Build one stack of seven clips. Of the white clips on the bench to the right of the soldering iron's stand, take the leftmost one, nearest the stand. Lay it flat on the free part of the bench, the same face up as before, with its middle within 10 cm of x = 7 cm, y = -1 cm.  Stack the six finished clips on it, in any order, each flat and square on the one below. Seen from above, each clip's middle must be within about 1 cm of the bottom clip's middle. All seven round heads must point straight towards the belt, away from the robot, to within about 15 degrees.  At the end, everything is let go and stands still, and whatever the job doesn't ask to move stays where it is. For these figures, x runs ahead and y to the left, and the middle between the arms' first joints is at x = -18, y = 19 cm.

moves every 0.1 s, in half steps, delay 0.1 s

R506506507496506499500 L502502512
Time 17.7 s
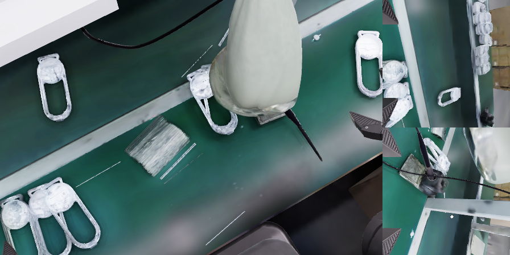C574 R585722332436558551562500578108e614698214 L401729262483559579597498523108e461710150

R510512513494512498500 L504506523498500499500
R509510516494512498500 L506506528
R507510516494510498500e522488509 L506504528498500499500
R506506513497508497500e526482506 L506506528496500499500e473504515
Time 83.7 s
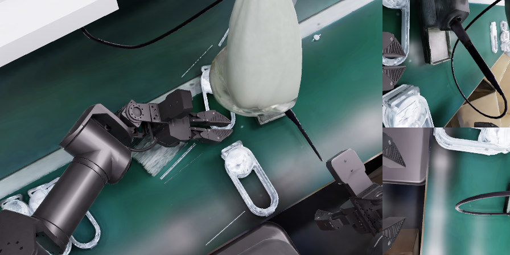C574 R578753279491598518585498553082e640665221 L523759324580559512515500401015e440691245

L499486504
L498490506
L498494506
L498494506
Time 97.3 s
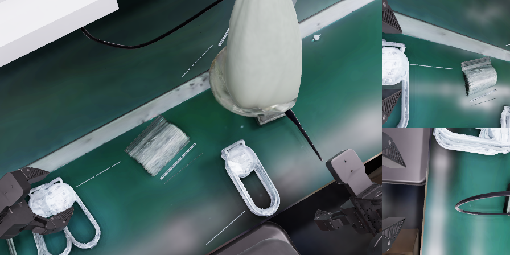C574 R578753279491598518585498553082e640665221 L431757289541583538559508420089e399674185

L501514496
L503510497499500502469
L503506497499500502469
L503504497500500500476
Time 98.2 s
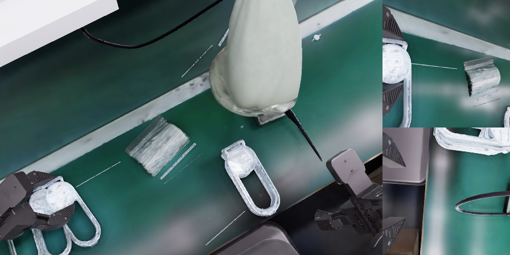C574 R578753279491598518585498553082e640665221 L432758289540583538559508420071e399675185

L500486500
L499490504
L499494504
L499494504
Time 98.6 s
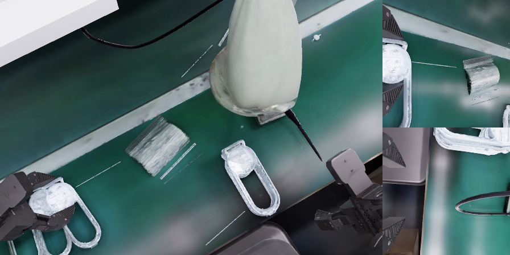C574 R578753279491598518585498553082e640665221 L432757288541583537559508419071e399674185

L499494504
L499496502
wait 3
L508476501
L516454504
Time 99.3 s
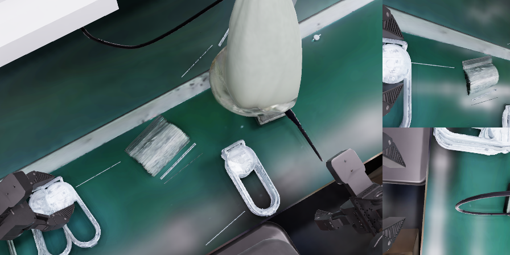C574 R578753279491598518585498553082e640665221 L432756288541583538559508420071e398674185

L535448509
L550458509503502497490
L563474510505504493490
L565488510505504493490
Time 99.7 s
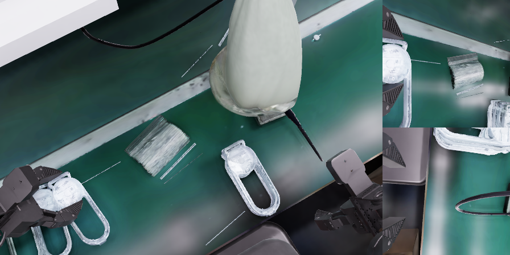C574 R578753279491598518585498553082e640665221 L439747290542582538559507419071e398672185

L570494508502504494490
L571496506502504494490
L572494507503506493490
L571496506503506493490
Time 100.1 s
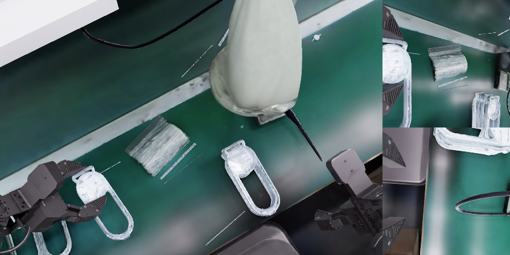C574 R578753279491598518585498553082e640665221 L453745292546580539557507418071e399676188

L571496506503504493490e516536515
L571498504501504492490e518538515
L572494507503504493490
L570494508503504493490
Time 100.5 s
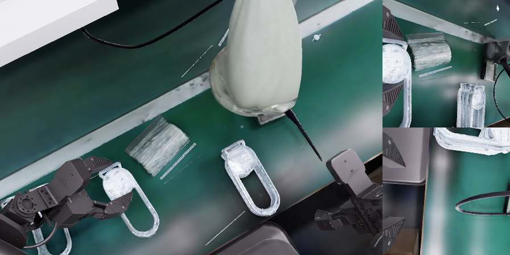C574 R578753279491598518585498553082e640665221 L468744294552576540555506417071e402682193

L571494506503504493490
L569498504502504494490
L572496503503504493490
L573496505503504493490
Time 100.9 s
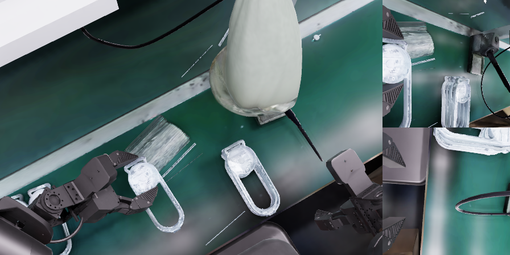C574 R578753279491598518585498553082e640665221 L480742296555573540553506416071e405686197

L571498504500504494490
L571496504501504492490
L571496504503504493490e532538521
L569498504502504494490e534538522
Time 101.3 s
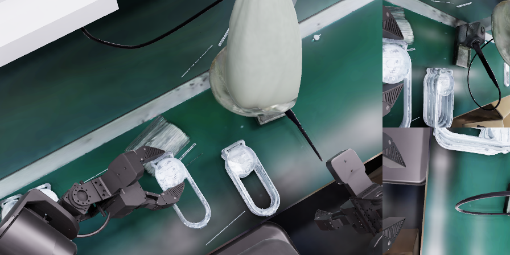C574 R578753279491598518585498553082e640665221 L496741298560569540551505414071e410693203

L571494504501504492490
L568494507503504493490
L542502502
L534502501501502496490
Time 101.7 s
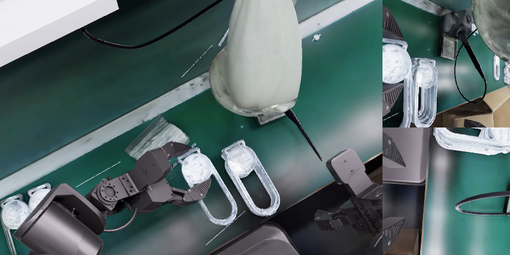C574 R578753279491598518585498553082e640665221 L509739299565565539549504413071e416698208

L537500504
L543500500500502496490
L530500499
L523502502501502498490
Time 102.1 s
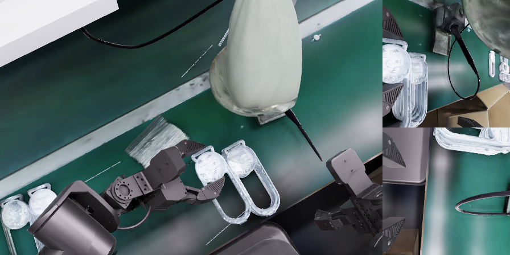C574 R578753279491598518585498553082e640665221 L514738300566564540549504413071e419700210

L521502502
L519502501
L516500502501500498490
L516500502
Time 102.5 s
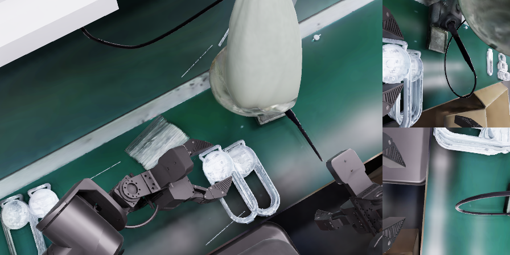C574 R578753279491598518585498553082e640665221 L518738300567563539548504412071e420702212

L517502500
L518502498501502498490
L513504499
L507504498
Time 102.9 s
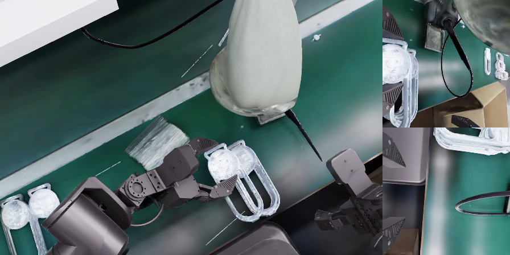C574 R578753279491598518585498553082e640665221 L520738301568562540548504412071e422702213

L505502498
L503502497
L503502497
L503502497
hold
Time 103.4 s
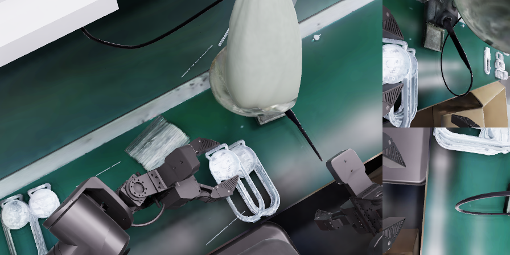C574 R578753279491598518585498553082e640665221 L521738300568562539547504412071e423703213

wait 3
L519504512
L535508520
L526506515
L518508514
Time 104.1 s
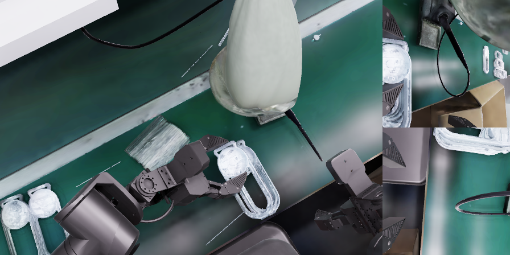C574 R578753279491598518585498553082e640665221 L526739302568562539547504412071e426704216

L519508516
L521508512
L511506511
L505510509
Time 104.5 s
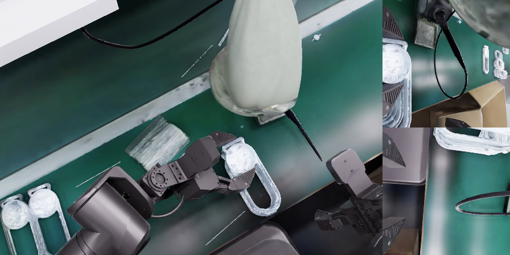C574 R578753279491598518585498553082e640665221 L530740304568562539547504412071e429705219

L502512507
L502512505
L501512503
L500512500
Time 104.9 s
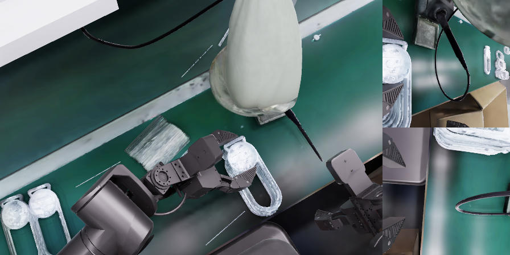C574 R578753279491598518585498553082e640665221 L531742306568562539547504412071e430706219

L498514499
L497512501
L497508501
L497504501
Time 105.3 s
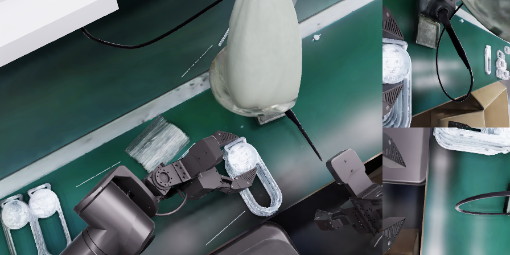C574 R578753279491598518585498553082e640665221 L531744306568562539547504412071e430706219

hold
hold
L498502499499500502516
L498502499499500502516
L497500501500500500512
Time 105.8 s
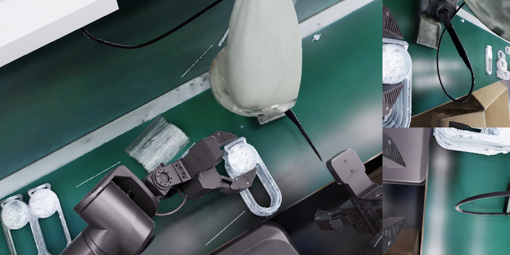C574 R578753279491598518585498553082e640665221 L531745305568562539547504412081e430706219

L499498502502500501505
hold
hold
hold
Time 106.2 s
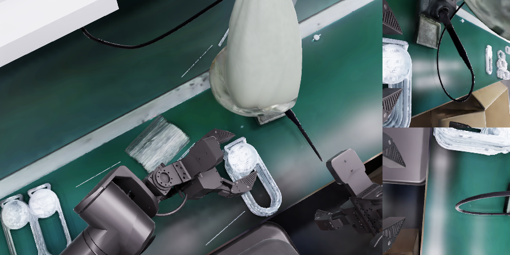C574 R578753279491598518585498553082e640665221 L531745306568562539547504412085e430706219

L491478496
L484456492
L464456494
L447474492500502500500
L435494490
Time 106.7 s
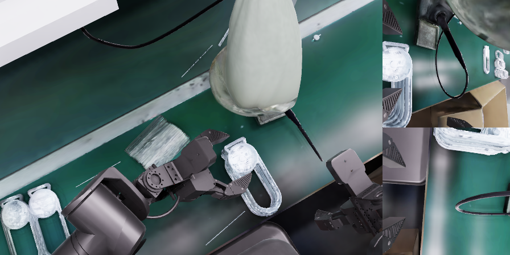C574 R578753279491598518585498553082e640665221 L526739303568563538546504412085e426704217

L436498492
L436504488500502500500
L437506486
L435508490500502500500
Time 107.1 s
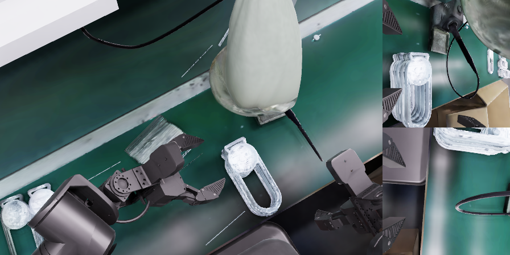C574 R578753279491598518585498553082e640665221 L513739301568563537545504411085e418699211

L435508490497502501500
L433508489
L433506491500502500500e482488463
L433508489e484490464
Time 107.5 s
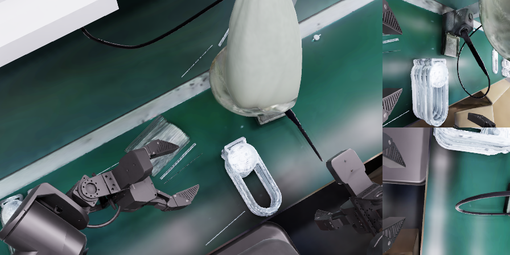C574 R578753279491598518585498553082e640665221 L498741298569564535543503410085e411694203

L435510490497500501500
L433508489
L433506491500502500500
L433508489
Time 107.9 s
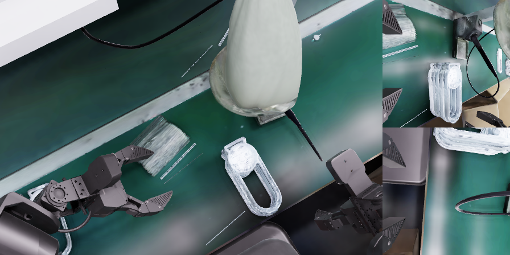C574 R578753279491598518585498553082e640665221 L486742295569564534542503409085e408691197

L433512489499500502500
L434510487497502501500
L433508489
L431508490
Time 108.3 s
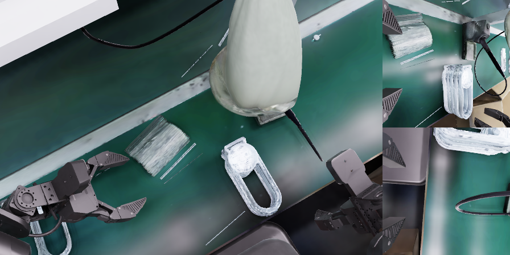C574 R578753279491598518585498553082e640665221 L473744293569565532540502408085e405687193

L432508488499500502500e498496482
L433510489499502502505e500500485
L435508490500502500505
L432510488
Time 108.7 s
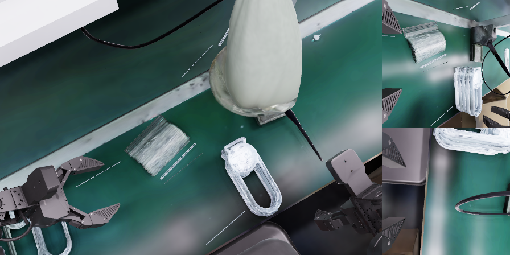C574 R578753279491598518585498553082e640665221 L458745290570565530538502408088e404685189

L432512488497500501500
L432510488
L431508490499502502500
L431508490
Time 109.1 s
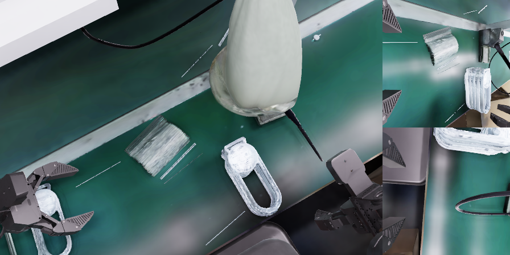C574 R578753279491598518585498553082e640665221 L445747287570566528537501407090e403684188

L433508491
L459504495
L465502497499500502500
L464502494
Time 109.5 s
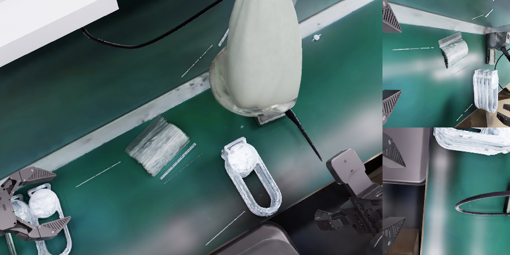C574 R578753279491598518585498553082e640665221 L436749285569566528537501407090e403684188

L460504497e505510509
L473502498e506512507
L482502497500500500500
L482502497
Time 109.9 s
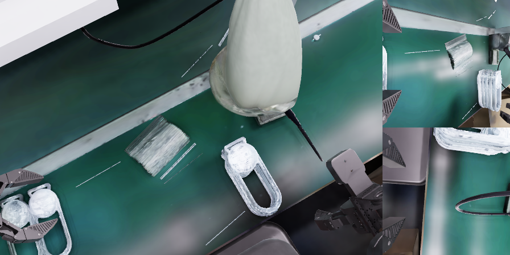C574 R578753279491598518585498553082e640665221 L429749284569567527536501407090e403685190

L484502498
L485500500500502500500
L487500499
L487500499
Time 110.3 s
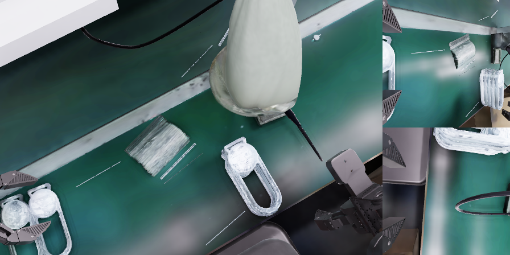C574 R578753279491598518585498553082e640665221 L426749283569567526535500406090e403685191

L486502497
L491500501
L497498503
hold
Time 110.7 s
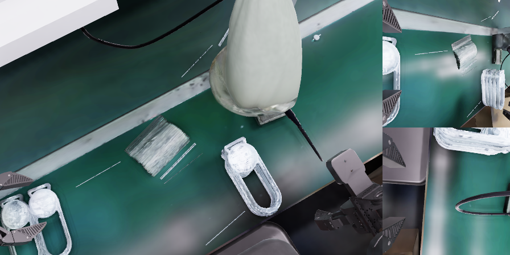C574 R578753279491598518585498553082e640665221 L424750283569567526535500406090e404685192

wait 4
L497516507
L495532513
L497540512
L498536506
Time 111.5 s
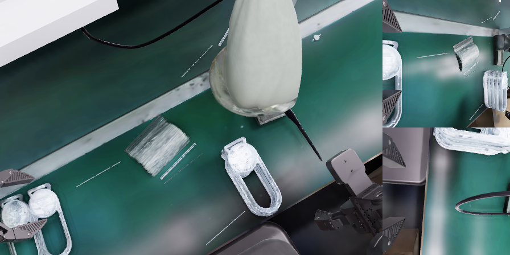C574 R578753279491598518585498553082e640665221 L423753285569567527535501406090e405687195

L499524502
L498520499
L501520498
L501522496
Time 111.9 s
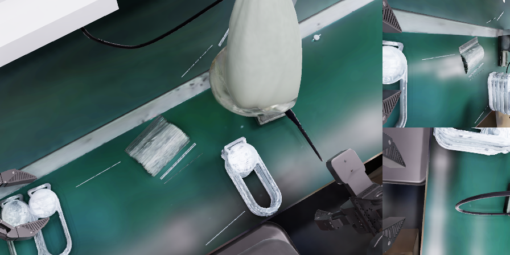C574 R578753279491598518585498553082e640665221 L423758286569567527535501406090e407690198

L501518498
L501512498
L501506498498500499468
L501502498498500499468
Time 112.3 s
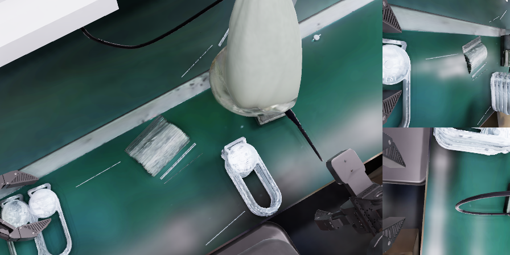C574 R578753279491598518585498553082e640665221 L423761286569567526535500406084e408691199

L503502499500500500474
L503502499500500500487
L501502498500500500487
L501504498498500499487
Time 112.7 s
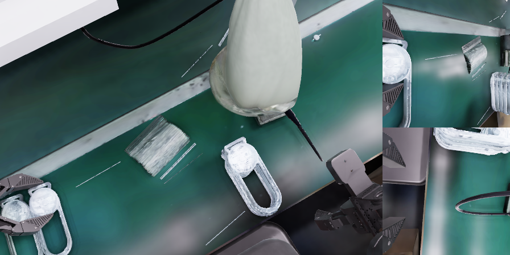C574 R578753279491598518585498553082e640665221 L423761286569567526535501406071e408691199

L501494498
L500482500
L500486500
L500494500
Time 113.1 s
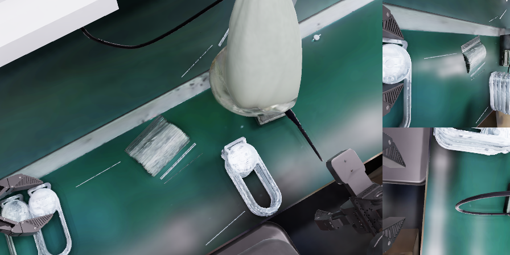C574 R578753279491598518585498553082e640665221 L423760285569567526535500406071e407690199

hold
hold
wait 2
L507476503
L516454504
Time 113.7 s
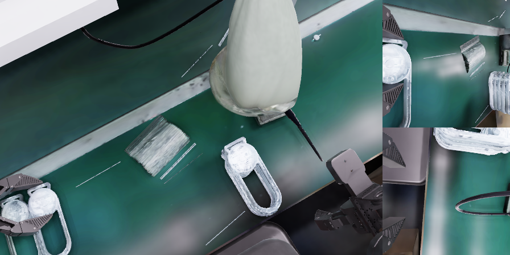C574 R578753279491598518585498553082e640665221 L423758285570567526535499406071e407690198

L531450508
L546458508
L562472507503500499490
L565482509
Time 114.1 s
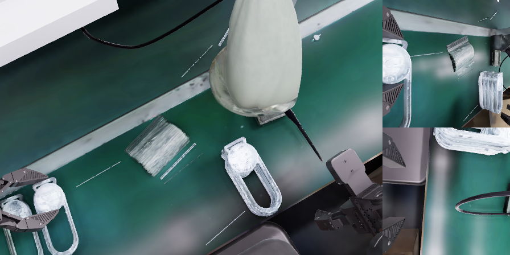C574 R578753279491598518585498553082e640665221 L430750287569567527536500407071e404686193

L569490506502500501490
L568490507502498501490
L569490506
L569490506
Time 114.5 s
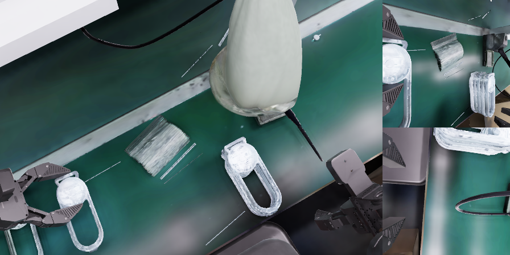C574 R578753279491598518585498553082e640665221 L443747289568567529538501408071e404686189

L568490507500498500490e510516495
L571490506e512520496
L570486508
L567486511503498499490
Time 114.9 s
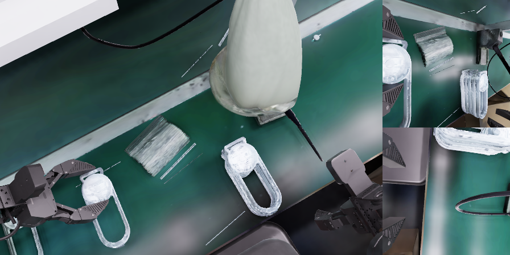C574 R578753279491598518585498553082e640665221 L456745291568567530540501408071e405688189

L567488509
L571490506
L570488508502500501490
L567486509
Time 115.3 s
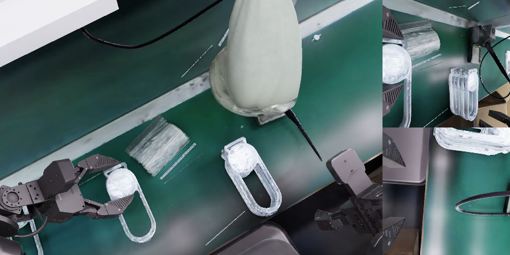C574 R578753279491598518585498553082e640665221 L471743293567567532542502409071e408692192

L567486509502498501490
L569486510
L570486508
L567486509503500499490e527530524
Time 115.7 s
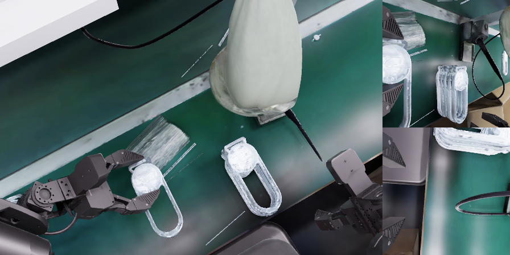C574 R578753279491598518585498553082e640665221 L483741295566567533543502410071e410695195

L567486511e532532523
L569486510503498499490
L567488509
L569488506500498500490
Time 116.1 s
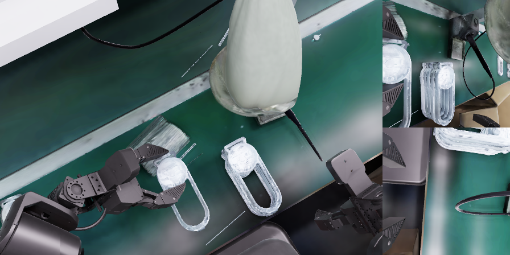C574 R578753279491598518585498553082e640665221 L498739297566567535545503411071e417701201

L567486509
L567484509503500499490
L540492507
L535494505
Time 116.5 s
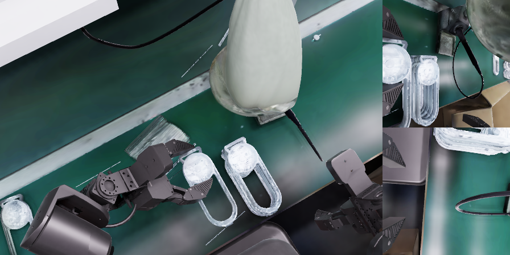C574 R578753279491598518585498553082e640665221 L510736298566566536545503411071e423705208

L536494508501498503490
L541490505
L527492502
L520496504
